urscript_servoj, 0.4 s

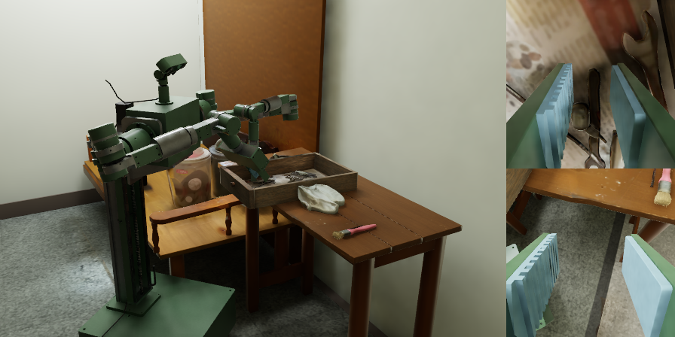R joints 19 42 0 -107 108 60 -3, 454 -200 236, 29 57 -77, 89 -45 0, 39. L joints -6 57 -1 -140 -97 89 53, 262 265 36, 0 1 -100, -34 94 1, 22. Camera 944 -1614 804, -32 88 -34, 94 34 0
servoj([0.3333, 0.7345, -0.0034, -1.8708, 1.8912, 1.0401, -0.0540]) # right
rq_move(141) # right
servoj([-0.1115, 0.9892, -0.0253, -2.4479, -1.7001, 1.5588, 0.9278]) # left
rq_move(189) # left

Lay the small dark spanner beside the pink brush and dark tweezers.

rq_move(143) # right
servoj([-0.0999, 0.9900, -0.0202, -2.4484, -1.6833, 1.5592, 0.9173]) # left
rq_move(195) # left
